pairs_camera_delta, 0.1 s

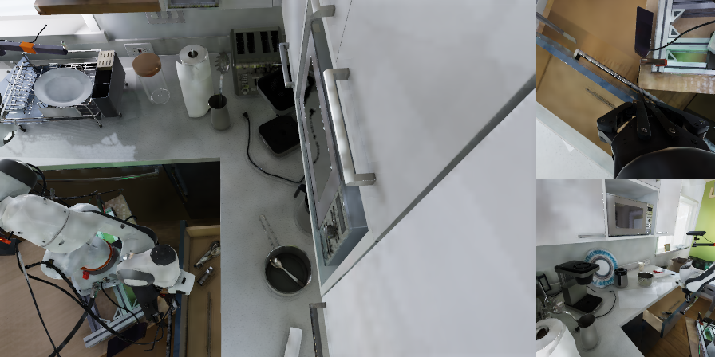R -356 450 1252, -15 67 73, -57 -66 49, 0. Camera 1315, 1 -46 -89

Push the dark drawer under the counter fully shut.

position x=-20 y=+7 z=-5 rotation rx=+3.7 ry=+4.6 rz=+7.4
